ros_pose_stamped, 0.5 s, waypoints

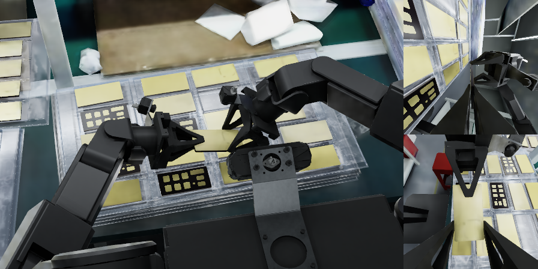R 469 -36 105, -2 66 -75, 100 2 -1, 53. L 467 30 112, 7 -96 -26, 2 -26 97, 4. Camera -355 150 1170, 62 -10 -78, -16 -99 0
right_pose: {position: {x: 0.4691, y: -0.0361, z: 0.1049}, orientation: {x: -0.656, y: -0.667, z: -0.245, w: 0.254}}
right_gripper: {position: 0.0531}
left_pose: {position: {x: 0.4668, y: 0.0298, z: 0.1118}, orientation: {x: 0.793, y: 0.029, z: 0.020, w: 0.608}}
left_gripper: {position: 0.0040}

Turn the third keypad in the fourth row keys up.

right_gripper: {position: 0.0956}
left_pose: {position: {x: 0.4663, y: 0.0304, z: 0.1126}, orientation: {x: 0.793, y: 0.024, z: 0.023, w: 0.608}}
left_gripper: {position: 0.0000}
